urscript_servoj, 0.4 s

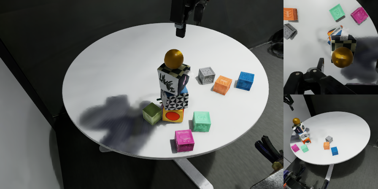R joints 3 7 26 -115 -4 123 3, 514 272 371, 2 0 -100, -46 89 -1, 84. Camera 144 553 604, 66 -24 -71, -41 -91 -8
servoj([0.0502, 0.1191, 0.4551, -2.0099, -0.0761, 2.1387, 0.0601])
rq_move(0)

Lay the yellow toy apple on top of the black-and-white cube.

servoj([0.0403, 0.0782, 0.4569, -2.0441, -0.0384, 2.1172, 0.0087])
